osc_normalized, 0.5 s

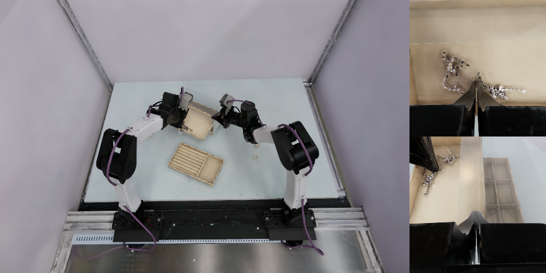R 437 -16 121, 50 85 -18, 86 -50 3, 0. L 430 136 88, 57 -30 -76, -50 -86 -3, 0. Camera -177 4 972, 51 2 -86, -1 -100 -3

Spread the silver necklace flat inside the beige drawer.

[0.004, -0.005, -0.005, 0.000, 0.000, 0.000, 1.00, -0.094, -0.149, 0.002, 0.004, 0.004, -0.094, 1.00]
